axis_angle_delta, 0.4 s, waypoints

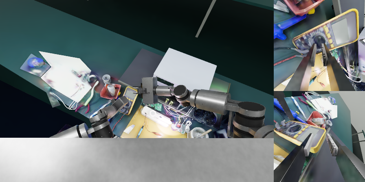R 464 11 163, 34 74 -58, 84 4 54, 27. L 393 83 108, 53 -28 -80, 46 -70 55, 11. Base. Camera 83 2 869, 47 0 -88, 0 -100 0

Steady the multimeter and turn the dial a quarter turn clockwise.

right position: 0.0 0.0 -0.3; rotation: -0.97 -0.21 0.14 0.5; gripper: 1.9
left position: 0.1 -0.1 0.0; rotation: -0.41 -0.43 -0.80 0.3; gripper: 2.1
